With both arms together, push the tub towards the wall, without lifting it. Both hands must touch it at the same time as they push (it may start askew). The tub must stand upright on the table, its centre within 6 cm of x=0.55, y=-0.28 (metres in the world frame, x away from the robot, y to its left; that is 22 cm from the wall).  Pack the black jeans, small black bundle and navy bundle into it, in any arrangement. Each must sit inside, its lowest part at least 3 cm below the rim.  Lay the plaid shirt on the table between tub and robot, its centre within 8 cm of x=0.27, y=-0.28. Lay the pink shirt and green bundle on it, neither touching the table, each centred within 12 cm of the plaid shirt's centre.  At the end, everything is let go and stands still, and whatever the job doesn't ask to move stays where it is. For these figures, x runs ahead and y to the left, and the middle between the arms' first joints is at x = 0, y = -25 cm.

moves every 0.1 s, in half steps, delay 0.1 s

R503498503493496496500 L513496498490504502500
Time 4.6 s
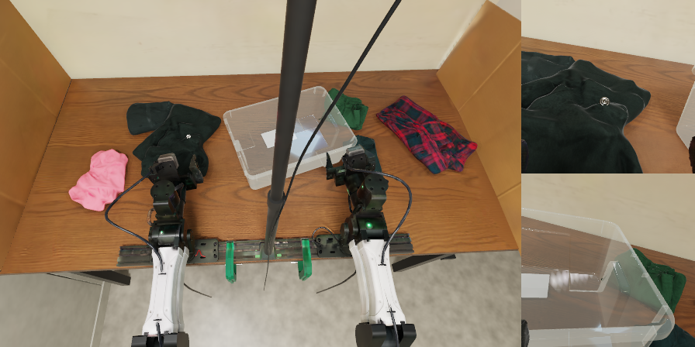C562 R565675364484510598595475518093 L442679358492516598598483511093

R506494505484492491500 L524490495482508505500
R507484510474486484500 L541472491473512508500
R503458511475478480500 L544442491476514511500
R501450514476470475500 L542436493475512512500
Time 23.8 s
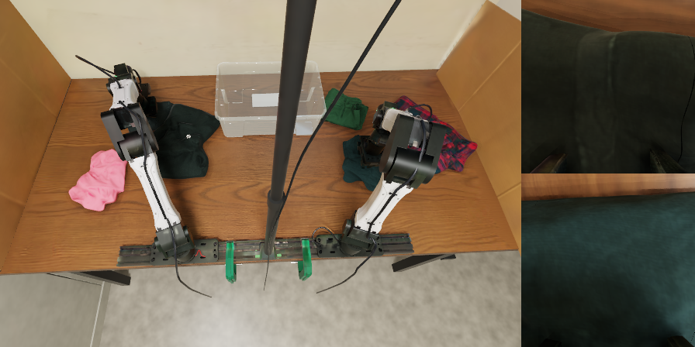C562 R595715376501600502504502400046 L397712426496595532599499516038

R497508494496498502460 L505520488493500499463
R497508494 L507520487493500499490
R497508494 L505518488493500499490
R497506494 L507520487493500499490
R497506494 L507518490493500499490
R497506494 L505518488493500499490
R497508494 L507518490493500499490
R497508494 L507518490493500499490
R497508494 L507518490
R497508494 L507518490
R497506494 L507518490
R497506494 L507518490
R497508494 L507518490
R497508494 L507518490
R505482518507490495490 L499488510503502503490
R513456542517482494490 L490456529513502507490
R512428543518472492490 L489430533514502508490
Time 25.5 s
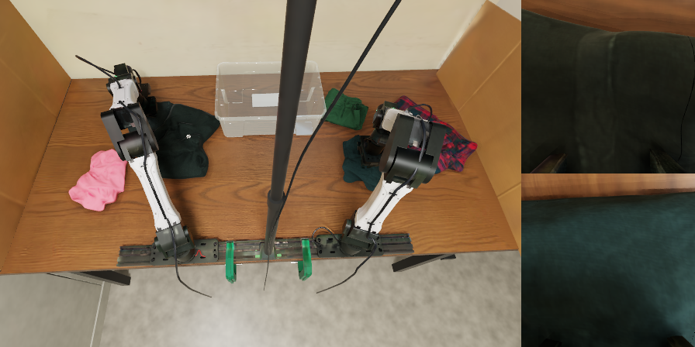C562 R595714376501600502505502400046 L397712426496595532599499516038

R511406541518468492490 L489406536517502508490
R510372534517458491490 L487364537523504510490
R508342532518452489490 L486328539530504514490
R510366536522462491490 L486348536530504514490
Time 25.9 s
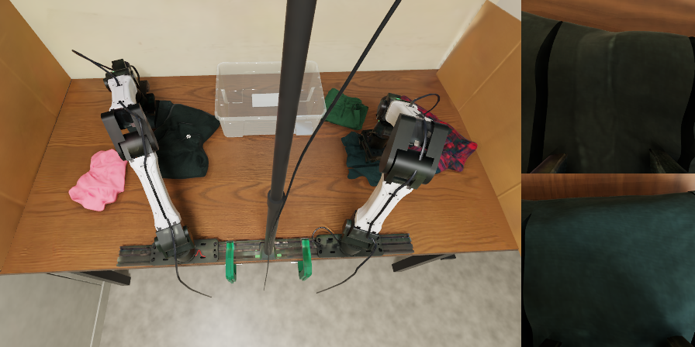C562 R595705377500600500520500402046 L397707426496595530599499516038

R500366544525458491490 L501332534535504516490
R495404528517470494490 L504348528533504514490
R497428527517478494490 L502350527533504514490
R499450521517488494490 L497358527530502514490
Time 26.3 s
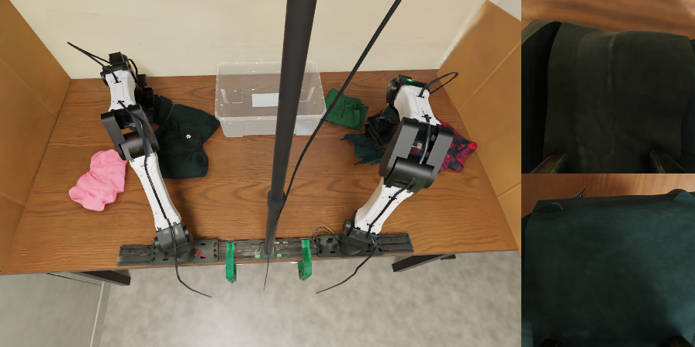C562 R596691380501600504536503407046 L397702428496594533599499515038

R490414523514476494490 L507326525536502514490
R490414523514478494490 L505334524535502516490
R493428531520480494490 L502336527537502516490
R492458520515488495490 L497346527536502514490
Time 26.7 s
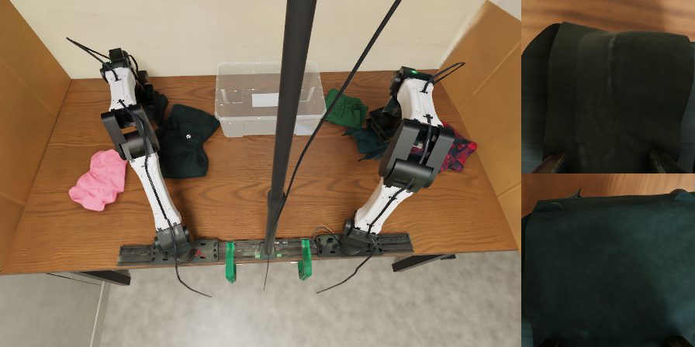C562 R596685381501600504542504409046 L399697428495594534599500514038

R471428525513476495490 L528330520534502513490
R471428525513478495490 L526344519530502512490
R477438531515482495490 L522350518530500512490
R489464517514490497490 L505358521533500511490
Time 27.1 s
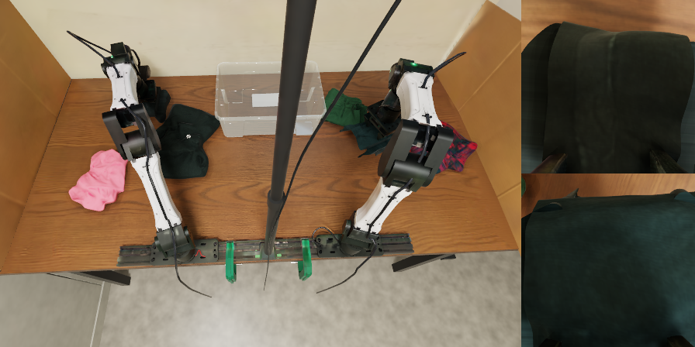C562 R593680383501600506549504413046 L403693428495593536599500512038

R470434524511476497490 L526336516534498510490
R470436521511478497490 L523338513534498510490
R476444526514482497490 L519344515533498511490
R488464516511490497490 L506356517532498510490
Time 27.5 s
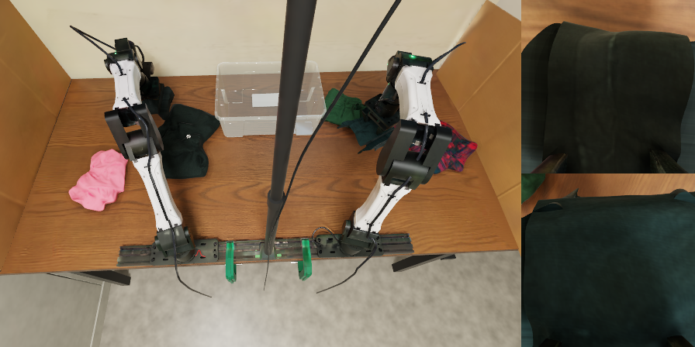C562 R591675385501600506555505417046 L407688429495593537599500511038

R473442524517480497490 L532346510531498507490
R471442522517480497490 L527352512533498509490
R475448521517484497490 L523356513533498509490
R465434523521476495490 L546336510534498507490
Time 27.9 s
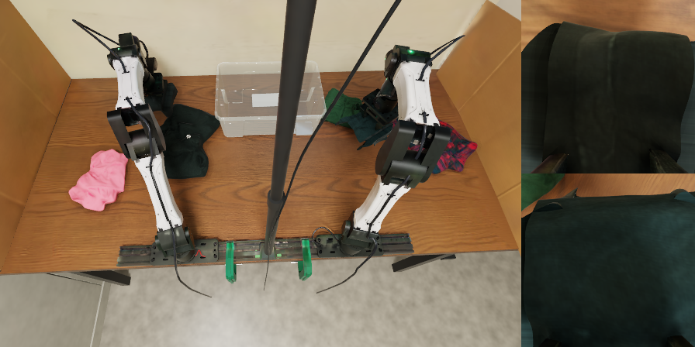C562 R589672387501600509560506420046 L411684429495592538599501511038

R470438518518480495490 L533348506531498507490
R475444518518484495490 L523354510534498507490
R488460508514492497490 L505358513536498509490
R475452515515484498490 L520350508537496507490
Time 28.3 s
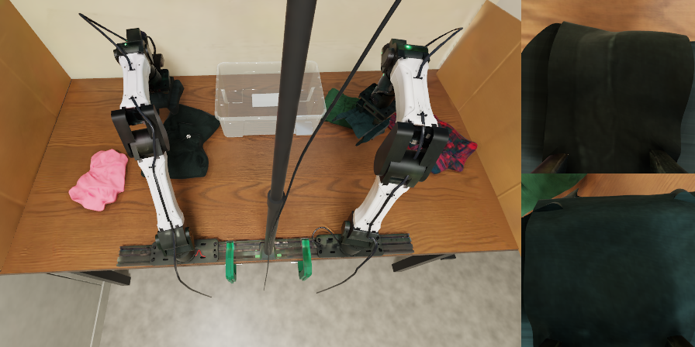C562 R586669388502599512565508425046 L417681429496592538600500510038

R474452517515484498490 L519356506534496507490
R460444526520478496490 L541346505537498507490
R468456520515482498490 L533358506536498506490
R458450524517476497490 L545354501534498504490
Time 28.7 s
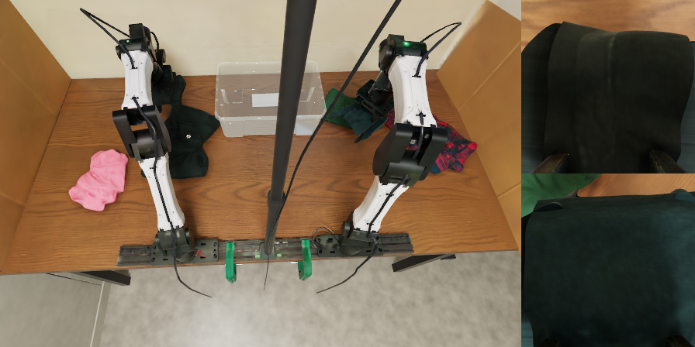C562 R583666390501599515570510429046 L421676429496591541600500510038

R470456518514482497490 L528368499531498504490
R454458529514476497490 L545374495528498505490
R443462538513472498490 L562376495526498502490
R431464548513464498490 L579374491525498499490
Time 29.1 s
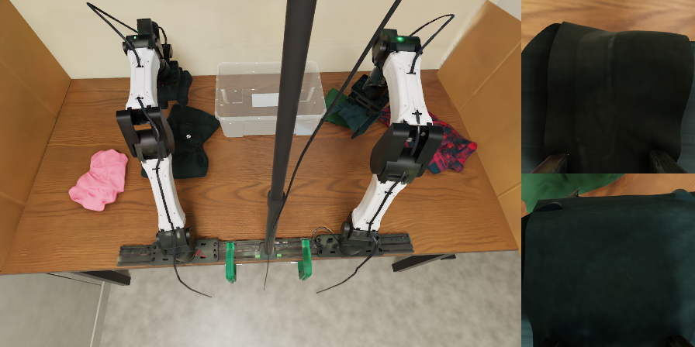C562 R578664394501598517576511436046 L428672430497590543600499509038

R449466532513472498490 L559374498530498500490
R448466536514472497490 L555372505533496500490
R441464543515470498490 L555374502533494500490
R427466555518464498490 L571376503531494499490
